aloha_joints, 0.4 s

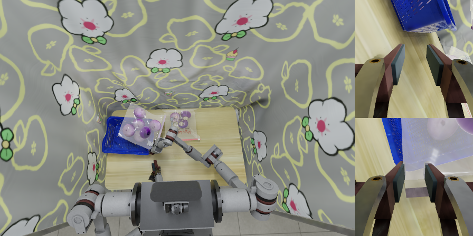R joints 138 -113 -130 -90 31 114 -3, 300 155 167, 10 39 -92, 93 -36 -5, 25. L joints -34 -94 155 -107 120 71 -149, 213 147 61, 90 22 -38, 44 -44 78, 30. Camera 63 -7 1347, 35 -1 -94, -3 -100 0
[-0.595, -1.634, 2.711, -1.865, 2.090, 1.242, -2.599, 0.39, 2.407, -1.965, -2.269, -1.576, 0.538, 1.995, -0.053, 0.32]

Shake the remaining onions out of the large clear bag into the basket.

[-0.595, -1.634, 2.711, -1.865, 2.090, 1.242, -2.599, 0.41, 2.480, -2.013, -2.366, -1.352, 0.673, 1.773, -0.213, 0.00]
